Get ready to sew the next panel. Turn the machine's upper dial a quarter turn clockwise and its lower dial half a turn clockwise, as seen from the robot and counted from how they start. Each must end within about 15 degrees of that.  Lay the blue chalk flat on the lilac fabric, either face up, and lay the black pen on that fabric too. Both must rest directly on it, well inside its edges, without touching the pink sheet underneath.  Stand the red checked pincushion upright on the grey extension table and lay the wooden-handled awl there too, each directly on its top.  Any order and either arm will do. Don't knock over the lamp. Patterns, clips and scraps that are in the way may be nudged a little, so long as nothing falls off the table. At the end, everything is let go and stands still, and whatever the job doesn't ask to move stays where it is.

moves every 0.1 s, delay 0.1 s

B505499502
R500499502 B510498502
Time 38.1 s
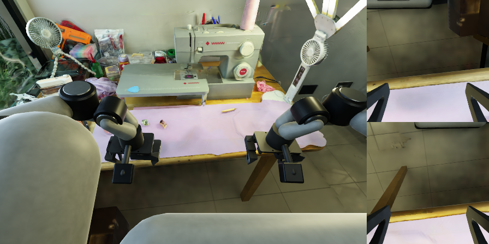C546 R558616321497600500400497502089e620559262 L467616320497600499400497500089e409546263

R500499502 B514497503
R501499502 B518497504
R501499502 B519496504
B519496504
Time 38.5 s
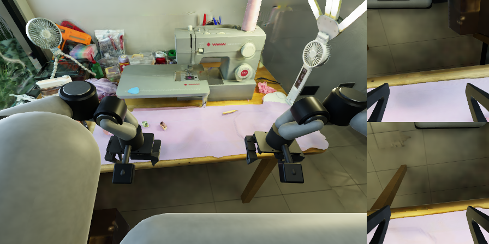C545 R557614321497600500400497502089e619558261 L466614320497600499400497500089e408544264

B519496503
B519495503
B518495503
B518495503
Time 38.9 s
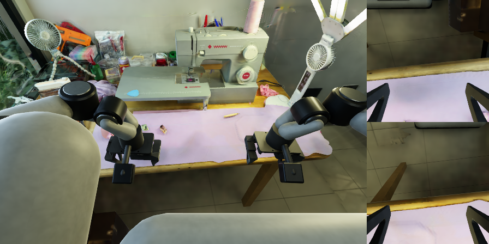C546 R558616320497600500400497504089e619560259 L467616320497600499400497502089e408546264

B518496504
B519496504
B519496504
B519495504
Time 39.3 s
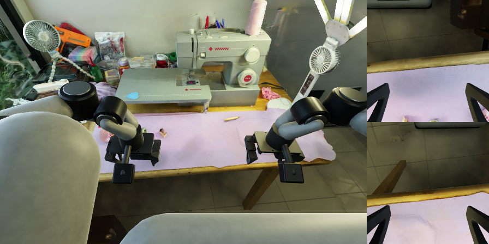C546 R559616322497600500400497502089e620560262 L467616320497600499400497500089e410547263

B519495503
B519495503
B519496503
B519496503
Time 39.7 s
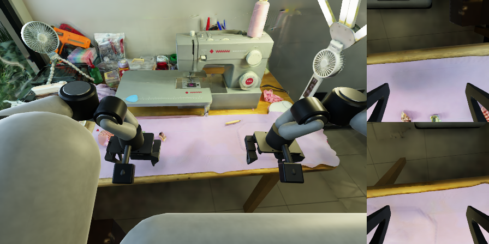C546 R560616324497600500400497502089e621559264 L469616322497600499400497500089e411546265

B518496504
B518495504
B518495503
B518495503
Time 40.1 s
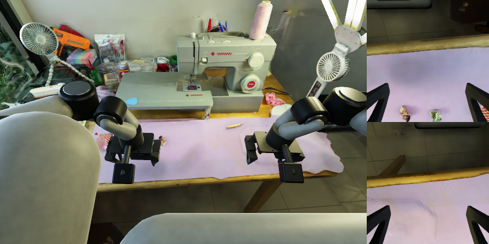C546 R556619323497600500400497503089e616563262 L465619323497600499400497501089e406550267

B519496503
B519496504
B519496504
B519495504
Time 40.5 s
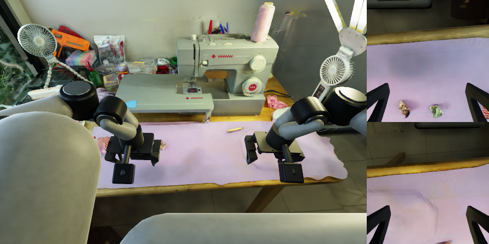C546 R558612323497600500400497502089e620556263 L467612322497600499400497500089e409542265

B518495503
B518495503
B518496503
B519496503
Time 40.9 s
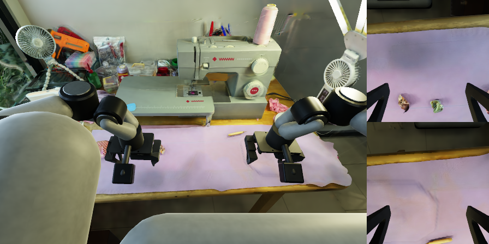C546 R556622319497600500400497502089e618566259 L465622318497600499400497500089e407552261

B514497502
B509497502
B505498501
hold
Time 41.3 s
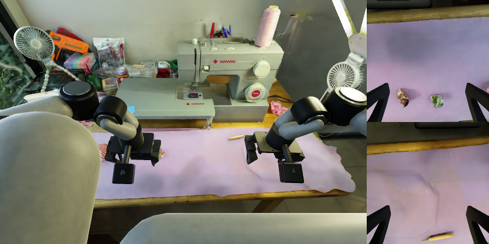C545 R558616321497600500400497503089e618559260 L467615321497600499400497502089e408546265

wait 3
R499501501e500501500
R497503506502503502500e499505500
R494506512504506504500e497509499
R492510519505509506500e496514499
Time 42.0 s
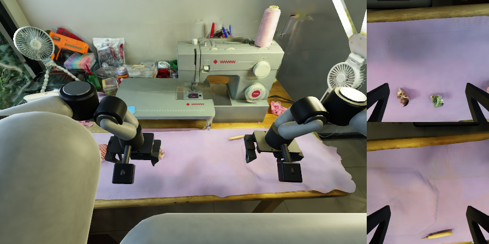C545 R557616323495600502400495505089e618560260 L467615321497600499400497502089e408546265

R489513523506511508500e493519498
R489515530509513509500e492523497
R487514535511514511500e490526496
R489513541513516512500e488528496
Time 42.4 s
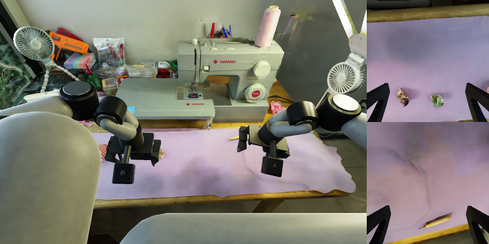C545 R552621336484597518404480521089e615569259 L467615321497600499400497502089e408546265

R493511546516517512500e486529494
R496508548518518513500e484530493
R500504549520518513500e482531492
R505499549521517511500e480531492
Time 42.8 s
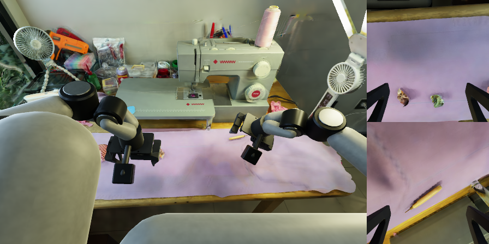C545 R551623356477585548417457535089e609580257 L467615321497600499400497502089e408546265

R509495546523516510500e478530491
R513491542525515509500e477529490
R517489535525514507500e476527489
R519487528525513505500e476525489
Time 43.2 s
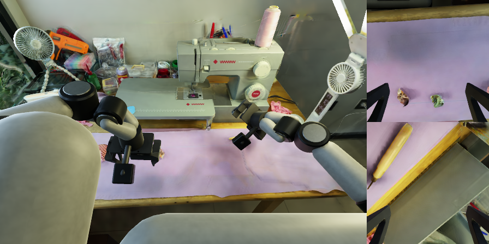C545 R555619372480562576428438532089e602589254 L467615321497600499400497502089e408546265

R520483522525512503500e476523489
R518483515523510501500e476521489
R517484508522508500500e476519490
R514485503520507498500e478516490
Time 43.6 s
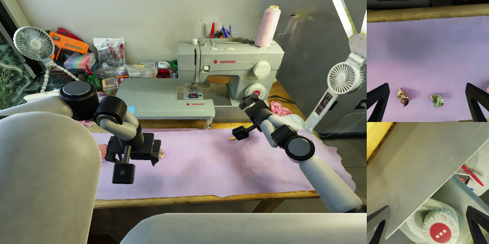C545 R563609381492527596433427515089e592599249 L467615321497600499400497502089e408546265

R512488499517506497500e480513491
R508489497515504497500e483511493
R506492496512503497500e486508494
R505495497508503498500e489506496
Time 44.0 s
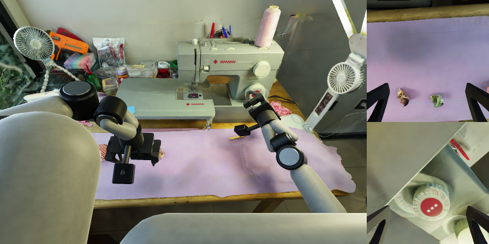C545 R567603381499504600430429502089e585603247 L467615321497600499400497502089e408546265

R503498498504502499500e493504497
R502501499e497502498
R502502499
R501503499
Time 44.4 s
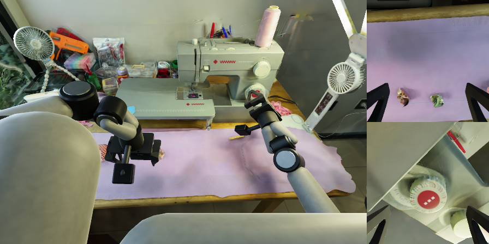C545 R567603380500501600429429501089e583604246 L467615321497600499400497502089e408546265

R501503499
R501502500
R501502500
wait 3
R500500505
R500499511
R500496519500500500495
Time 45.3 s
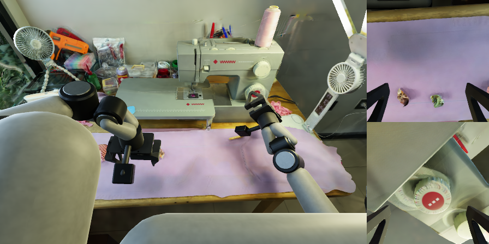C545 R568604381501502600430429502089e583604246 L467615321497600499400497502089e408546265

R498490524501499500495
R498489524501499500492e507491525
R500500500500500500492 B500500500
R500500500500500500492
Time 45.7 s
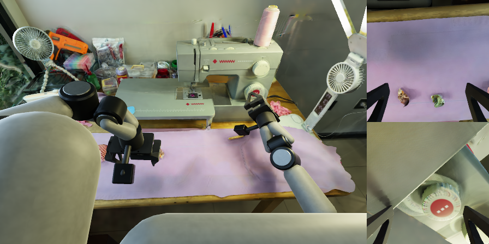C545 R570607382503503600430428505078e583604249 L467615321497600499400497502089e408546265

R496497501500499500492
R498491502501499499495
R498495499e503499500
hold
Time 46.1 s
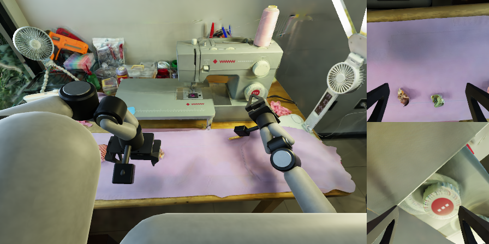C545 R569607383503503600431428504070e583604248 L467615321497600499400497502089e408546265

R498498500
R498498500
R499498500
R498492500501499500500
R498487501502498500500
R497483502502497499500
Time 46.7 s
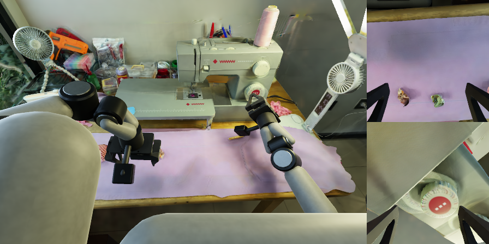C545 R568605382502502600430429502070e584604248 L467615321497600499400497502089e408546265

R498482502502497499500
R498485506e511493508
R499490509e509493511
R499496510
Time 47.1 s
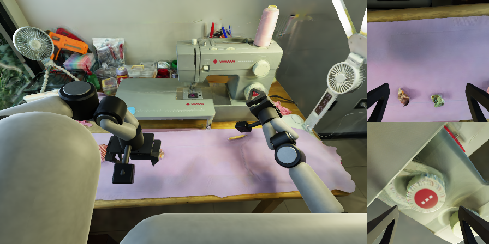C545 R567599384498499600429429498070e586602250 L467615321497600499400497502089e408546265

R502502510
R501503510
R500500510
R499498507
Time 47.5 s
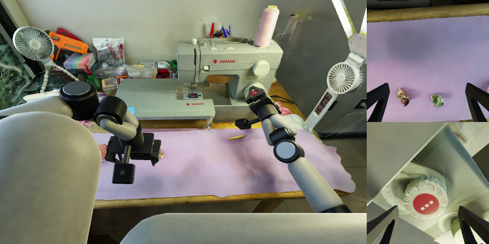C545 R568600387499501600429430500070e587601253 L467615321497600499400497502089e408546265

R499499506
R499501506e504496507
R498501507e505495508
R499499506
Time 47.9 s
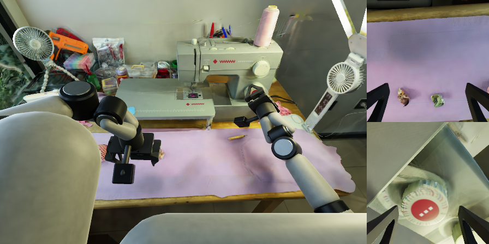C545 R567600389499501600429429500070e587601255 L467615321497600499400497502089e408546265

R502499506
R500500506
R499500505
R498499503
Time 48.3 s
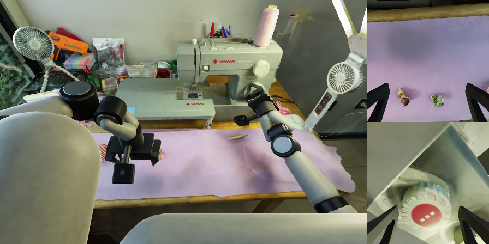C545 R568601391499501600429430500070e587600257 L467615321497600499400497502089e408546265

R498499501
hold
hold
R498501501
R499503501
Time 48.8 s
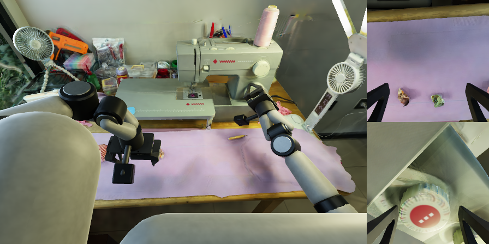C545 R568600391499501600429430500070e587600257 L467615321497600499400497502089e408546265

R499502501500500500495
R500500501500500500495
R500499501501500500492
R500499501501500500492
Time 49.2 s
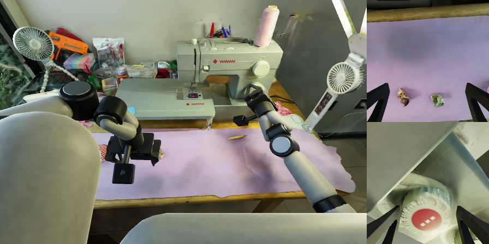C545 R567601391499501600429430499064e587600258 L467615321497600499400497502089e408546265

R500499500500500500492
R500499500500500500492
R500499500500500499492
R500499500500500500492
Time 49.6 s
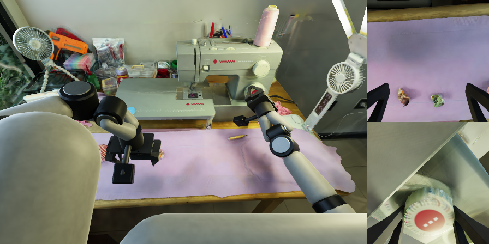C545 R568602391499501600429429500054e587600258 L467615321497600499400497502089e408546265

R500499500500500500495
R500499500500500500495
R500499500500500509506
R500499500500500518500
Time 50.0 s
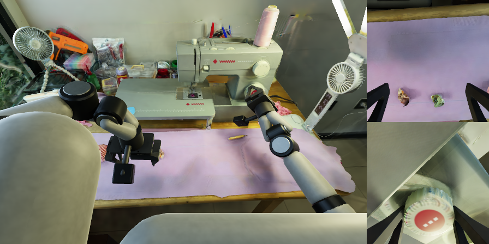C545 R568602391499501600432427500054e585601257 L467615321497600499400497502089e408546265

R500499500500500533500
R499499500499500543500
R499499500499500548500
R499498500500500549500
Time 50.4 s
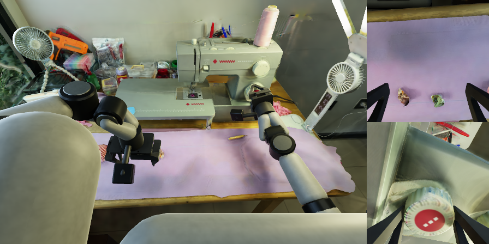C545 R568602391499501600472404501054e579604257 L467615321497600499400497502089e408546265

R499498500500500550500
R498498500500500550500
R498497500500500551500
R498497500500499551500
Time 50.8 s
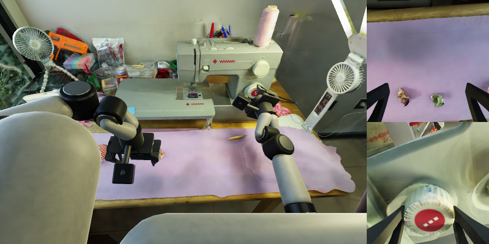C545 R568602391499501600542409501054e565609256 L467615321497600499400497502089e408546265

R499496500500499550500
R499496500500500550500
R498495500500500530500e479500502 Le500500500
R499495500501500510500e502500500 Le500500500
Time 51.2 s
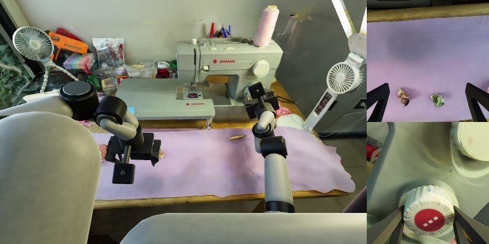C545 R567602391499501600591459501054e550610257 L467615321497600499400497502089e408546265

R500495500501500521500
R500495500501500520500e492499502 Le500500500
R499495500501500509500e502500500 Le500500500
R500496500e514500499 Le500500500
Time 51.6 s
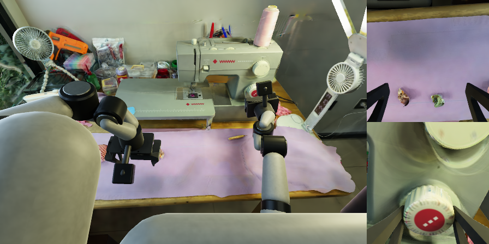C545 R567603391499501600597476501054e548610258 L467615321497600499400497502089e408546265

R500495500500500520500
R500496500500500520500e492499502 Le500500500
R499495500501500509500e502500501 Le500500500
R500496500e513500499 Le500500500
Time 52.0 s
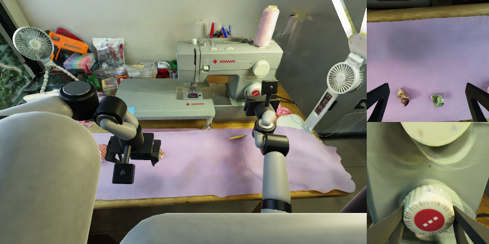C545 R567602391499501600600493501054e548610258 L467615321497600499400497502089e408546265

R500495500501500520500
R500495500501500521500e492499503 Le500500500
R499495500501500510500e502500501 Le500500500
R500495500e514500499 Le500500500
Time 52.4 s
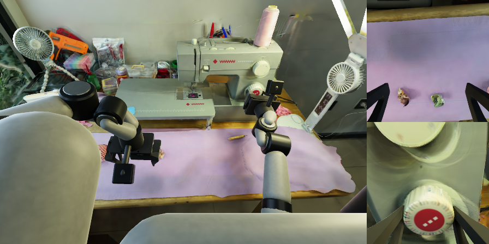C545 R567602391499501600599512501054e548610258 L467615321497600499400497502089e408546265

R500495501501500520500
R500495501501500520500e492499503 Le500500500
R500495500501500509500e501500501 Le500500500
R500496500e513500499 Le500500500
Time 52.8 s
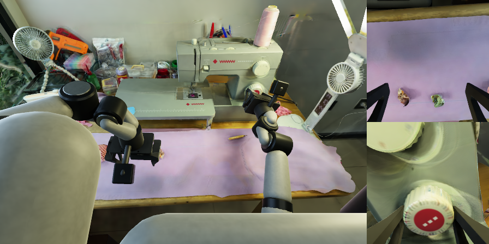C545 R567602391499501600596529500054e548610258 L467615321497600499400497502089e408546265

R500496501501500518500
R500496501501500518500e493499503 Le500500500
R500495500501500509500e502500501 Le500500500
R501496500e513500499 Le500499500
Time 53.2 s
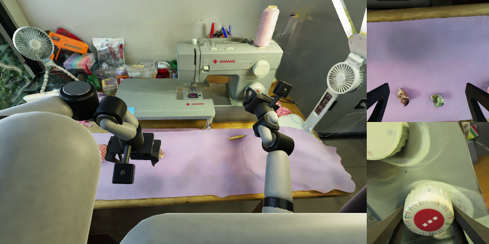C545 R567602391499501600589545500054e548610259 L467615321497600499400497502089e408546265

R501496501500500518500
R500496501501500518500e493499503 Le500500500
R500496501501500518500
R501496500501501510500e498499502 Le500500500
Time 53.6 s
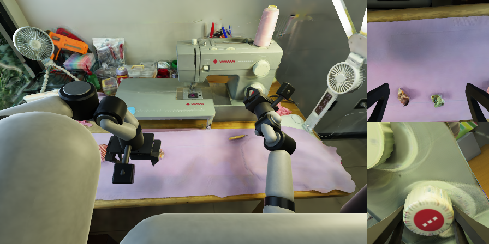C545 R567602391499501600579561500054e548610259 L467615321497600499400497502089e408546265

R501496500501501514500
R501496500501500510516
R500496501501500505516
R501497500500500500512
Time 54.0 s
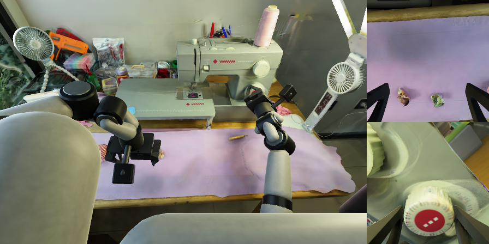C545 R567602391499500600571570500063e547609260 L467615321497600499400497502089e408546265

R501498500
hold
hold
hold
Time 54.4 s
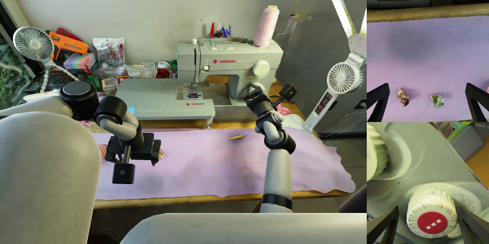C545 R567601392499500600571570501069e547609260 L467615321497600499400497502089e408546265

Re505501499 Le500500500
R501501495
R501500491
R500500492e505502492 Le500500500
R499505490
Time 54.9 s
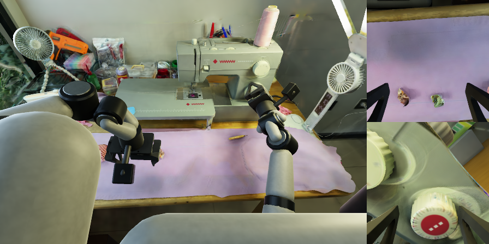C545 R568599390499499600571570501069e548610259 L467615321497600499400497502089e408546265

R498505488
R500502484500501498500
R499502483500500495500
R499499489500500488500
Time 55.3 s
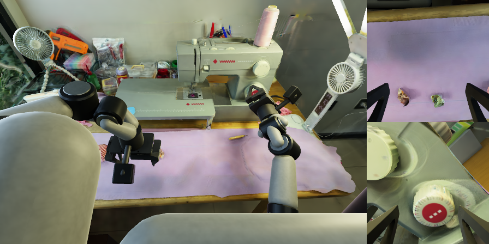C545 R567599385499499600573569502069e550611254 L467615321497600499400497502089e408546265

R500497495500500483500
R498494499500500481500
R500492500501501480500
R499489501501500480500
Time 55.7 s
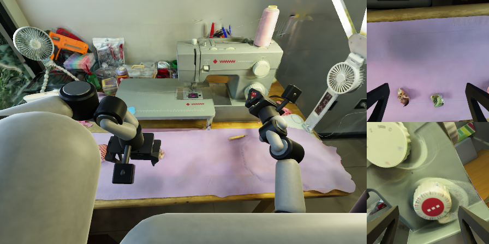C545 R568599383499500600586551500069e554611251 L467615321497600499400497502089e408546265

R499490500501500480500e514499500
R499490500501500480500e513499500
R496492500500499481500
R496491500500499481500
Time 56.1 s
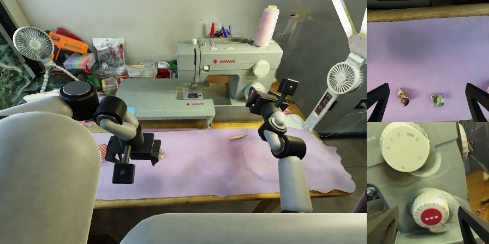C545 R568595383500500600598522500069e561611251 L467615321497600499400497502089e408546265

R497490500501499480500
R499492500501500480500
R499493500500500480500
R497491500500499480500
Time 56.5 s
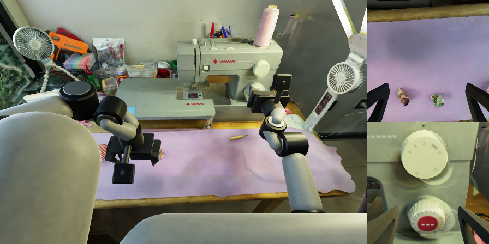C545 R568591383500500600600495500069e569609251 L467615321497600499400497502089e408546265

R498490500501499480500e513496502
R498492500501500480500e512496502
R496494500500499481500
R496493500500499481500
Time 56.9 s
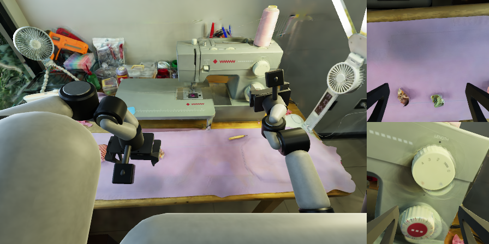C545 R568588384500499600596470500069e574607252 L467615321497600499400497502089e408546265

R499491501500499480500
R497492500500499480500
R498492500500500480500e517491503
R497492500500499480500e515491503
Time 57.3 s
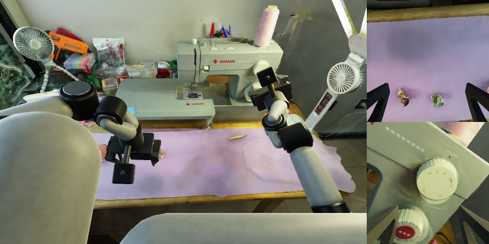C545 R568584384500499600582442499069e583603254 L467615321497600499400497502089e408546265

R497494500500499480500
R497493500500499480500
R496493500500499480500
R498492500500499480500
